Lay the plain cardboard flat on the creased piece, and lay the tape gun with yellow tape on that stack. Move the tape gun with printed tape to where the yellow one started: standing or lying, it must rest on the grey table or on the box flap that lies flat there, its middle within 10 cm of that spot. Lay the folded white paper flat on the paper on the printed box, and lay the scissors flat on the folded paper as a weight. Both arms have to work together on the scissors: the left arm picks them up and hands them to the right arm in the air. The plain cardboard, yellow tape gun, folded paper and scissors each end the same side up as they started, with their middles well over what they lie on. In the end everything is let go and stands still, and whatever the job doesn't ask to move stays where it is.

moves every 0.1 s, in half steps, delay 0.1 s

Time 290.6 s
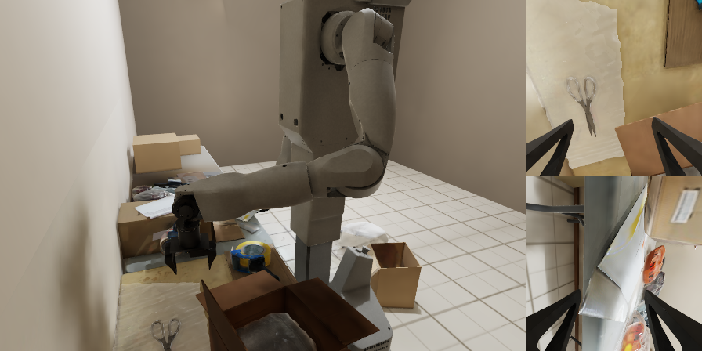C519 R485684634422544455463410477076e556557672 L449639441499599510598499519090e556564431 E500564

R504502495e514504492
R503502497e514502492
R509504499
R515508499
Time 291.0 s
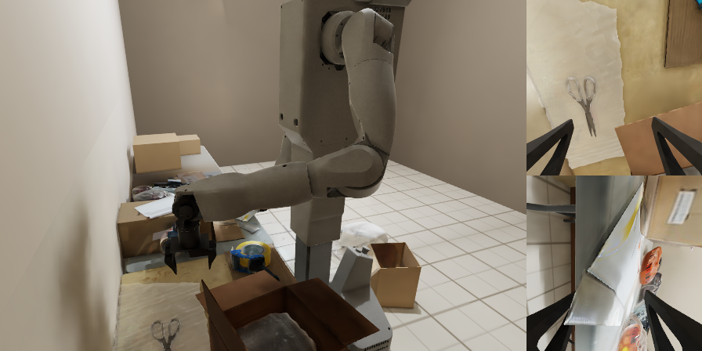C519 R483684633422542454465409477076e556557671 L449639441499599510598499519090e556564431 E500564

R513506500
R508504501
R504502500
hold
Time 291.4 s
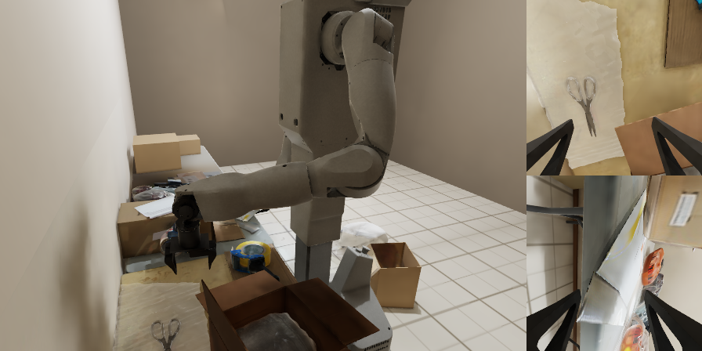C519 R485685633423543454463410477076e557557671 L449639441499599510598499519090e556564431 E500564

hold
hold
hold
R500500500501500498460
R500500500500500500460
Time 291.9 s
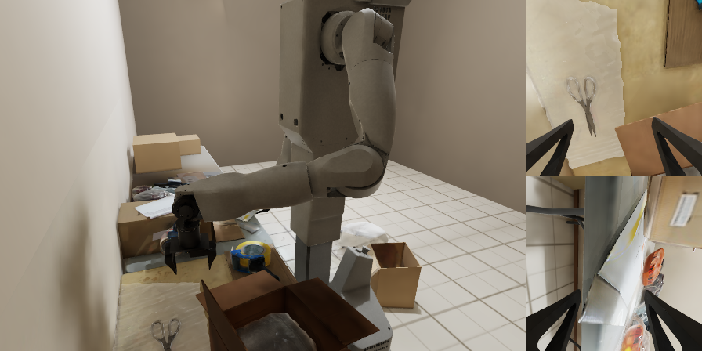C519 R485685633423544454463410477069e557557670 L449639441499599510598499519090e556564431 E500564

R500498500500500500460
R496496499500500500460
R498498499500500500476
R500498500500500500490
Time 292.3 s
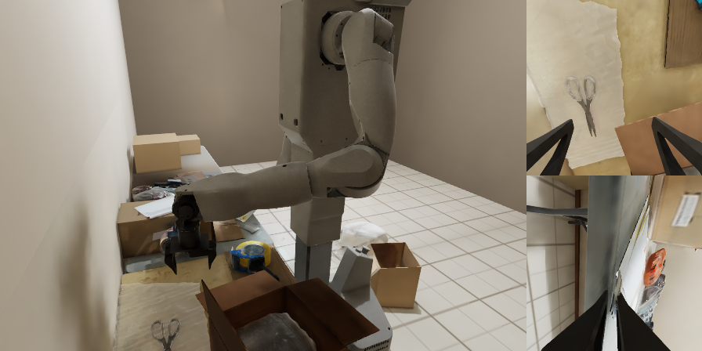C519 R486685633423544454462410477011e557557671 L449639441499599510598499519090e556564431 E500564

R498498499500500500490
R498498499500500500490
hold
hold
